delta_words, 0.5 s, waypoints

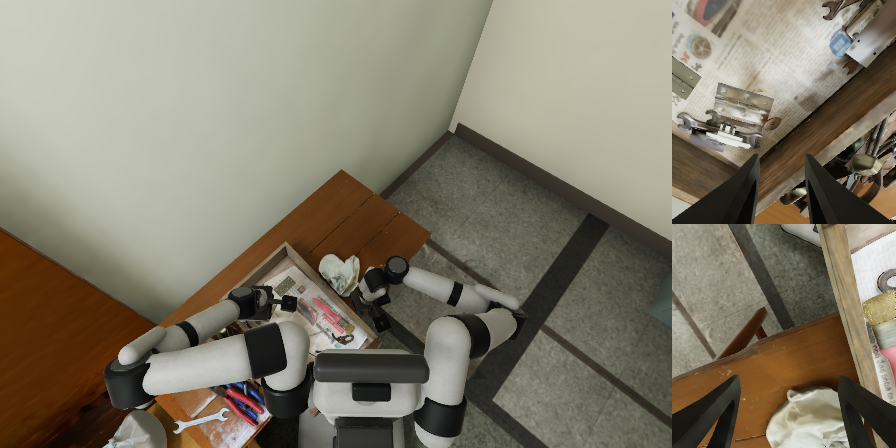R 98 1107 365, 14 99 3, -92 14 -36, 61. L -233 1083 334, 1 100 -1, -5 -1 -100, 29. Camera 1244, -1 86 51, 100 1 0

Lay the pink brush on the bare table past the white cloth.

R left 131 down 17 near 5 tipaway 6 ccw 22 tipright 7 close 24 L left 16 down 1 near 6 tipaway 1 tipleft 1 close 5
